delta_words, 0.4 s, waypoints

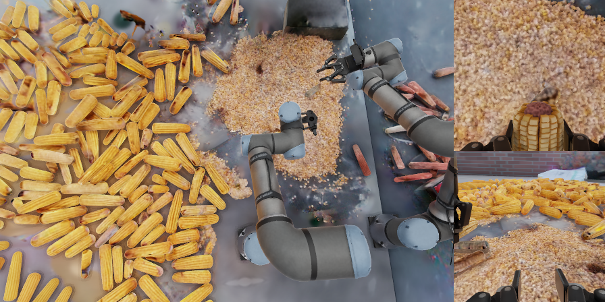R 424 1045 624, -91 35 -22, -25 -4 97, 42. L 298 1113 363, 27 96 5, 15 0 -99, 51. Camera 1240, 0 97 25, 100 0 0

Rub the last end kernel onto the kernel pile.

R right 4 up 5 away 1 tipaway 0 close 1 L right 47 down 3 near 165 tipnear 1 cw 2 tipleft 6 close 41
